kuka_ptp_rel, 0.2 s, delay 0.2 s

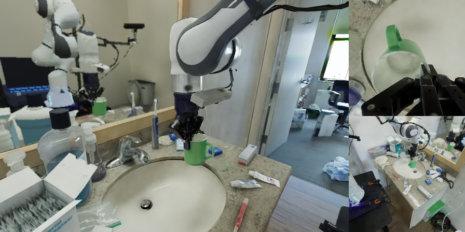R joints -4 17 11 -116 -6 129 9, 567 67 141, -10 -3 -99, -3 100 -2, 5. Camera 239 441 409, 68 -65 -33, -68 -73 4

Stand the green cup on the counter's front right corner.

PTP_REL {A1 -1.59, A2 -1.94, A3 -0.96, A4 -2.91, A5 0.35, A6 1.72, A7 -3.63}
GRIP(0.4)
